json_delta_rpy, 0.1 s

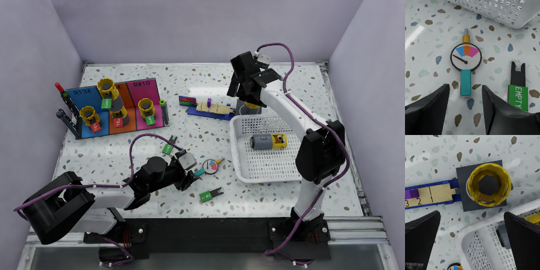R 434 -151 175, 62 -19 -76, -35 -94 -5, 84. L 194 46 62, 48 -80 -37, -86 -51 0, 45. Camera -165 19 967, 49 -1 -87, -1 -100 0

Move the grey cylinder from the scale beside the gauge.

{"right": {"position": {"x": -0.3, "y": 0.1, "z": 0.2}, "rotation": {"roll": -0.1, "pitch": 0.2, "yaw": 0.0}, "grip": 1.00}, "left": {"grip": 0.52}}
